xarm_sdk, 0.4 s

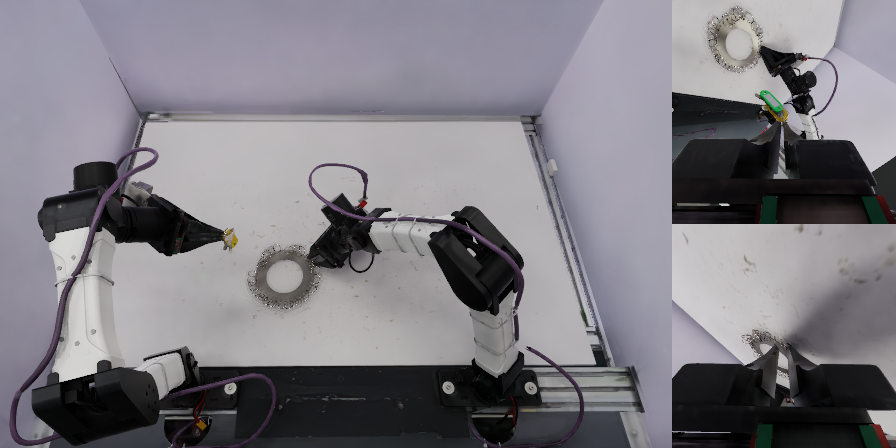R 298 53 19, 30 41 -86, -52 -69 -51, 12. L 212 221 286, 41 -60 -69, 65 -34 68, 3. Camera -172 9 946, 52 0 -86, -1 -100 0
right.set_servo_cartesian([297.9, 52.6, 19.5, -149.6, 0.4, -37.0])
right.set_gripper_position(120)
left.set_servo_cartesian([212.1, 220.8, 285.5, 135.4, 14.4, 48.7])
left.set_gripper_position(32)

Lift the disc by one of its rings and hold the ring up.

right.set_servo_cartesian([304.7, 60.4, 25.3, -148.2, 0.1, -37.0])
right.set_gripper_position(113)
left.set_servo_cartesian([212.2, 220.9, 286.0, 135.3, 14.3, 48.7])
left.set_gripper_position(0)
